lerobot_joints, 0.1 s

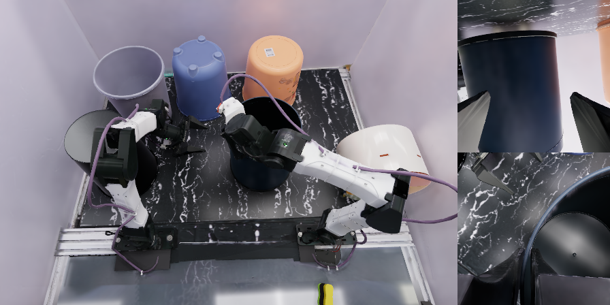R joints 62 82 82 -43 21 17, 226 8 263, 65 43 -62, 58 -82 4, 6. L joints -6 111 70 -42 51 -91, 339 118 101, 0 -78 -63, 99 -9 12, 87. Camera -160 20 937, 47 0 -88, -2 -100 -1
{"right_j1.pos": 62.2, "right_j2.pos": 81.6, "right_j3.pos": 82.2, "right_j4.pos": -42.8, "right_j5.pos": 21.1, "right_j6.pos": 16.6, "right_grip.pos": 7, "left_j1.pos": -6.0, "left_j2.pos": 110.8, "left_j3.pos": 69.9, "left_j4.pos": -42.5, "left_j5.pos": 50.5, "left_j6.pos": -91.3, "left_grip.pos": 99}

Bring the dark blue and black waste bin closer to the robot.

{"right_j1.pos": 67.3, "right_j2.pos": 85.3, "right_j3.pos": 90.2, "right_j4.pos": -43.4, "right_j5.pos": 30.8, "right_j6.pos": 20.7, "right_grip.pos": 0, "left_j1.pos": -5.0, "left_j2.pos": 111.0, "left_j3.pos": 67.9, "left_j4.pos": -46.2, "left_j5.pos": 54.1, "left_j6.pos": -91.6, "left_grip.pos": 98}
